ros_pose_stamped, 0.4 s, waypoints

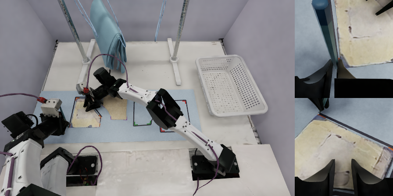R 266 298 22, -50 83 -26, 85 52 1, 24. L 182 371 39, 70 -9 -71, -11 -99 2, 7. Camera -10 7 692, 44 -3 -90, -1 -100 3
right_pose: {position: {x: 0.2664, y: 0.2982, z: 0.0224}, orientation: {x: -0.384, y: -0.693, z: -0.301, w: 0.531}}
right_gripper: {position: 0.0239}
left_pose: {position: {x: 0.1817, y: 0.3714, z: 0.0393}, orientation: {x: 0.923, y: -0.045, z: 0.381, w: 0.031}}
left_gripper: {position: 0.0068}

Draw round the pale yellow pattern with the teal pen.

right_gripper: {position: 0.0241}
left_pose: {position: {x: 0.1552, y: 0.3460, z: 0.0300}, orientation: {x: 0.940, y: -0.060, z: 0.331, w: 0.055}}
left_gripper: {position: 0.0000}
